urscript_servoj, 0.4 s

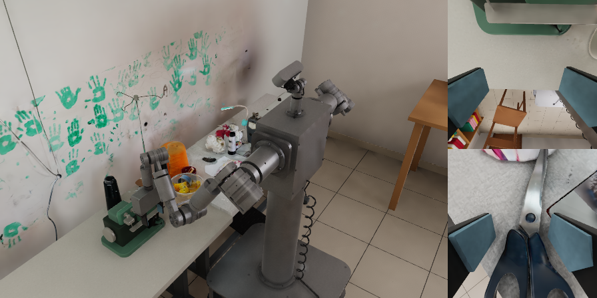R joints 132 -26 -10 116 20 -27 -147, 298 -356 21, 33 41 -85, 79 -61 1, 61. L joints -122 -87 106 -109 -15 140 -25, 384 424 172, -3 2 -100, 3 -100 -2, 82. Camera -546 1206 1314, 49 -67 -56, -81 -59 0
servoj([2.3037, -0.4522, -0.1748, 2.0205, 0.3514, -0.4735, -2.5618]) # right
rq_move(66) # right
servoj([-2.1332, -1.5230, 1.8431, -1.8989, -0.2674, 2.4455, -0.4356]) # left
rq_move(0) # left

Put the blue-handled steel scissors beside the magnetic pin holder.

servoj([2.2957, -0.4589, -0.1745, 2.0009, 0.3507, -0.4553, -2.5627]) # right
rq_move(68) # right
servoj([-2.1365, -1.5273, 1.8457, -1.8966, -0.2663, 2.4454, -0.4386]) # left
